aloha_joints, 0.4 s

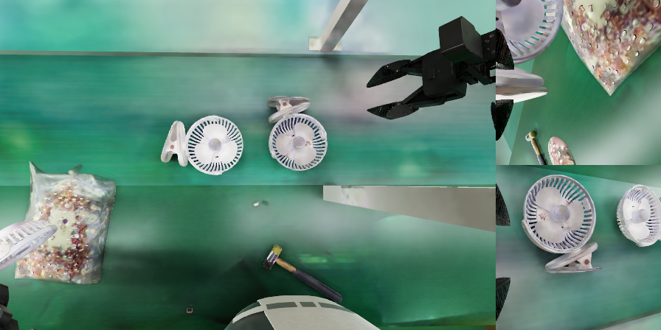R joints -39 -46 32 -100 2 37 88, 465 -195 194, -3 55 -84, 100 -4 -6, 51. L joints 136 46 49 -141 -97 38 -45, 61 609 185, 34 65 -68, -72 64 26, 29. Camera 278 92 782, 7 -3 -100, 0 -100 3
[2.370, 0.803, 0.857, -2.458, -1.696, 0.664, -0.781, 0.31, -0.678, -0.806, 0.565, -1.750, 0.035, 0.639, 1.530, 0.55]

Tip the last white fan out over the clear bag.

[2.346, 0.802, 0.880, -2.464, -1.655, 0.638, -0.804, 0.00, -0.678, -0.806, 0.565, -1.750, 0.035, 0.639, 1.530, 0.57]
